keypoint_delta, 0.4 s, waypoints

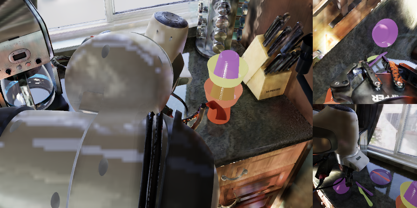R -43 700 604, -21 98 5, -90 -21 39, 44. Camera 860, 0 72 69, 100 0 0

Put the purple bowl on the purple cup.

R468567476492500513483493470
